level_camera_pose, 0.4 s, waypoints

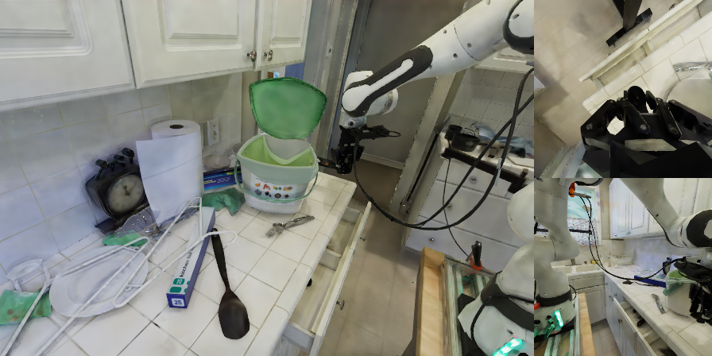R 324 448 858, 5 99 -13, -91 -1 -42, 42. Camera 586, 3 50 86, 100 -7 0
R581612465505599487409499458042

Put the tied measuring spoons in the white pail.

R583609463505599488409500458002
